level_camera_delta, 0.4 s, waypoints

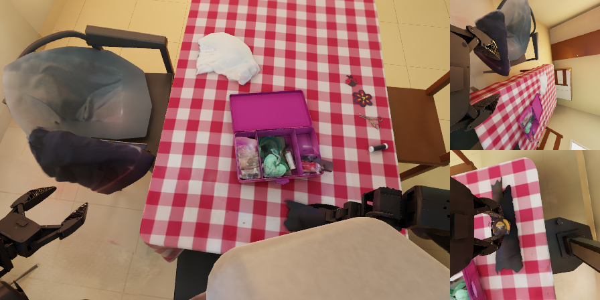R 347 807 80, 0 100 -1, -97 0 26, 48. L -382 642 134, 34 58 74, 91 0 -41, 92. Camera 846, 0 93 37, 100 0 0

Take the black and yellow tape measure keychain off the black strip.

R534455539501515499483
